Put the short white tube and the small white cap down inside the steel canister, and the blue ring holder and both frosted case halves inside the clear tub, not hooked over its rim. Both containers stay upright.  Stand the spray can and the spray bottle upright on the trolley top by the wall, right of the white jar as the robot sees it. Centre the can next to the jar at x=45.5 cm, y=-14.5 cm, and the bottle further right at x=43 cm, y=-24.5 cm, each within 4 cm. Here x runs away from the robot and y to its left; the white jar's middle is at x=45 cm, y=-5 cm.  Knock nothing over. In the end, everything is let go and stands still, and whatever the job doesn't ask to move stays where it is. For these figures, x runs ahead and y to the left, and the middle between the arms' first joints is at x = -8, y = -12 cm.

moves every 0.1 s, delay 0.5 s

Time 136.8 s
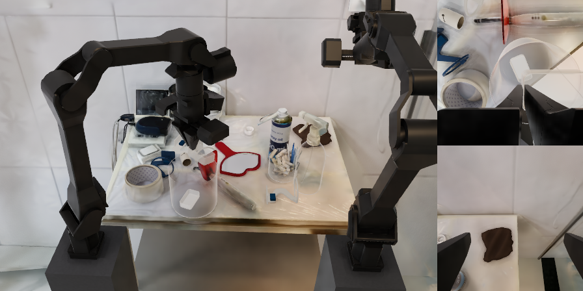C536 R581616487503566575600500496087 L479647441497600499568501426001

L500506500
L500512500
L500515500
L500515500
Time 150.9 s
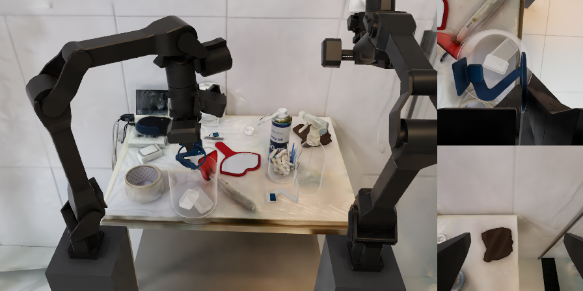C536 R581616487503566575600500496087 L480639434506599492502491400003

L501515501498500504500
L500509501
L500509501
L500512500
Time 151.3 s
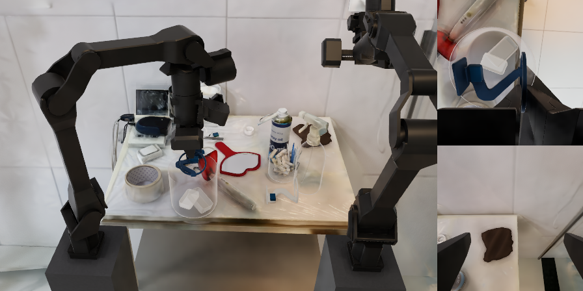C536 R581616487503566575600500496087 L480645434500599488503488401003

L500516500
L500515500
L500510501
L500510501
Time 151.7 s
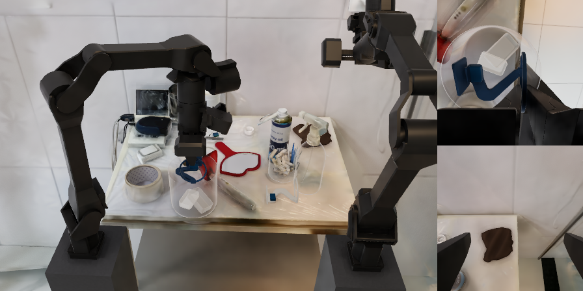C536 R581616487503566575600500496087 L480649434497599486504487401003

L501513501
L501515500
L500515500
L500510501
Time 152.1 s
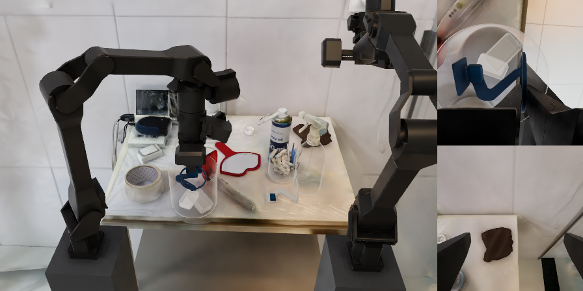C536 R581616487503566575600500496087 L480655434497599486504487401003

L500504501500500500514
L500500500500500500507
hold
L500500500500500500495
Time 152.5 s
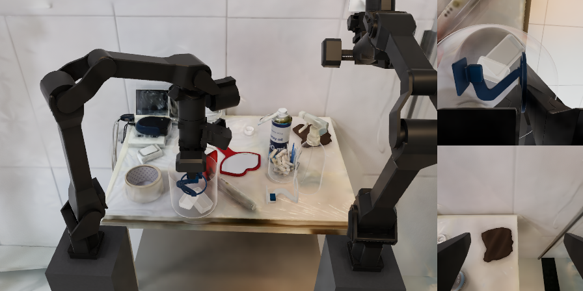C536 R581616487503566575600500496087 L480660434497599487503487401003

L500500500500500500506
hold
hold
hold
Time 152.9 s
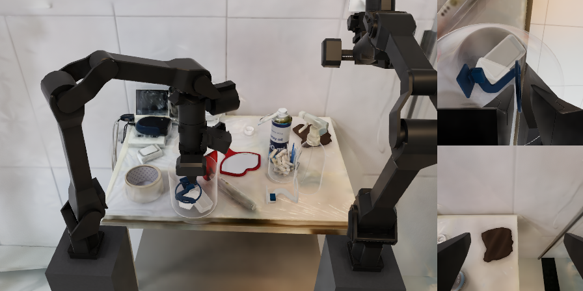C536 R581616487503566575600500496087 L480661434497599487503487401003

hold
hold
hold
L500494500
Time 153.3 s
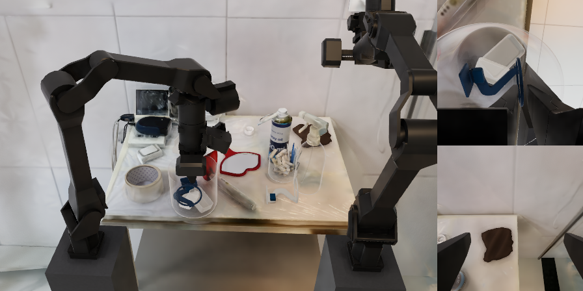C536 R581616487503566575600500496087 L480661434497599487503487401008

L500488500
L501485501
L500485500
L500485500
L499485499
L499485500
L500488500
L501487500500500499532
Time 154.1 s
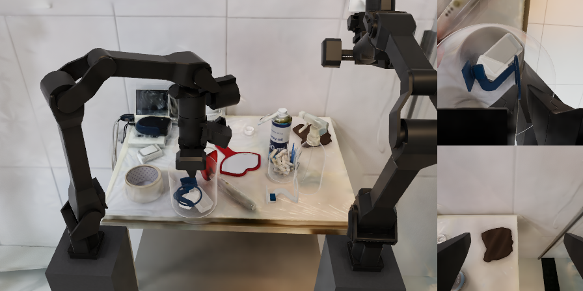C536 R581616487503566575600500496087 L480656435497599486504487401008

L500486500500500500532
L500485500500500500519
L500490500
L500496500
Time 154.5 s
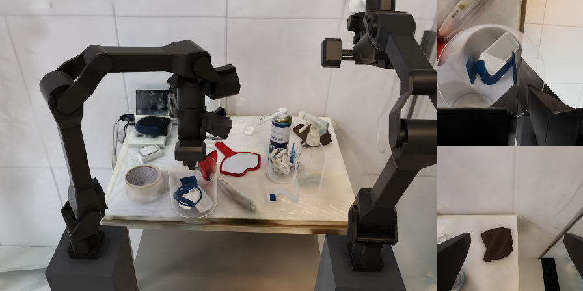C536 R581616487503566575600500496087 L480650434497599486504487401008

hold
hold
hold
R493503495498496499500
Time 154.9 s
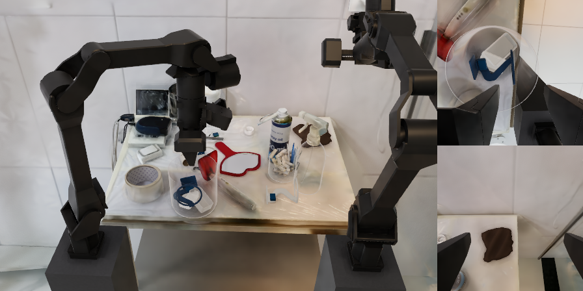C536 R581616487503566575600500496087 L480645434497599486504487401041

R474512480493485497500
R454521460487471495500
R443526443484462494500
R446526435484461495500
R457521439487465496500
R475513458492477498500
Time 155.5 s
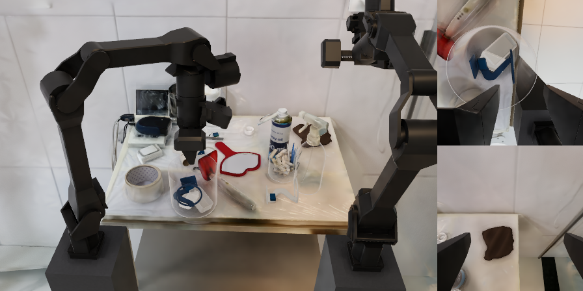C536 R577617484498568573600499504087 L480645435497599487504487401040

R490505481497490499500
R498501496
hold
hold
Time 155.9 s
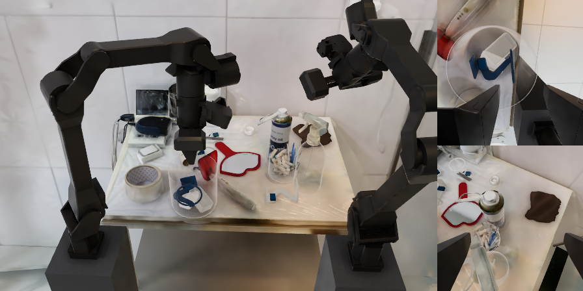C536 R557626461471582548585499553087 L480645435497599487504487401040

hold
R500506499500499500492
R500512499500498500492
R500515498500497500485
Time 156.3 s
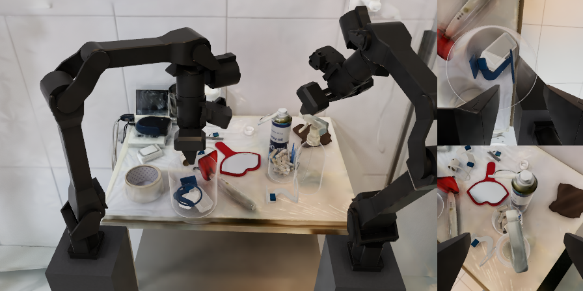C536 R555627456467584544579499561087 L480645435497599487504487401040

R500515498500497500485
R500515498500497500493
R501515498500498500507
R500515498500497500500
R500513498
R500513499500499500485
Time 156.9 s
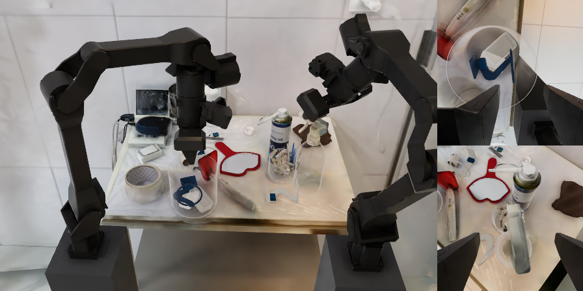C536 R555632455466584542578500563055 L480645435497599487504487401040

R500513500500500500492
R500515500500500500495
R500515501
R500515501500500500495
